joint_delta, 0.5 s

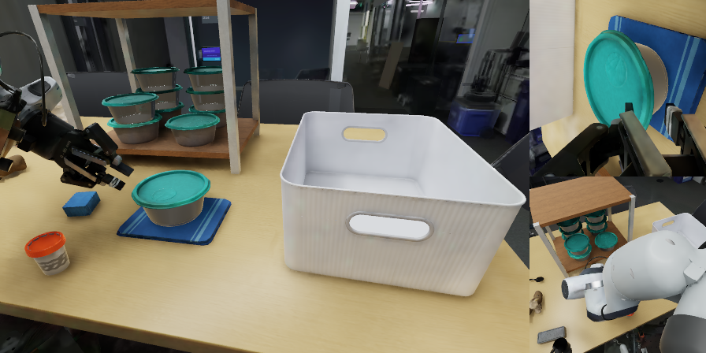R joints 28 3 21 -142 -60 114 54, 397 198 93, 49 -61 -63, -37 51 -78, 34. Camera 174 -316 338, 71 54 -46, 59 -80 -2

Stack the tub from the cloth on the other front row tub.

R493517494507495502493499
